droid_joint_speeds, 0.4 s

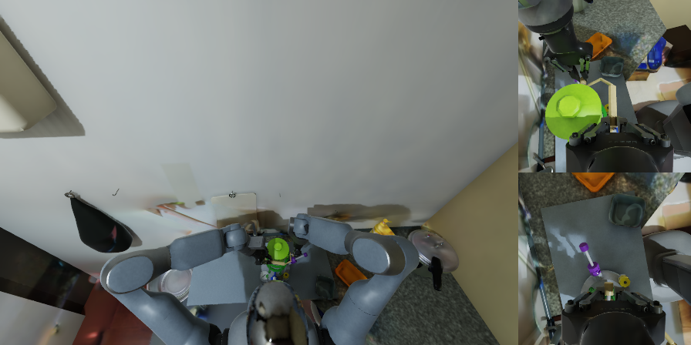R joints -84 -75 48 116 -87 30 40, 364 -164 276, -1 0 -100, -98 21 1, 15. L joints -91 -59 108 -122 -91 18 36, 310 -33 341, -3 -51 -86, -98 20 -8, 14. Camera -41 38 1313, 70 -3 -72, -5 -100 -1

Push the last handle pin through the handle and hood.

[0.00, -0.02, 0.02, -0.01, 0.02, 0.01, 0.00, 1.00, 0.00, 0.00, 0.00, 0.00, 0.00, 0.00, 0.00, 1.00]
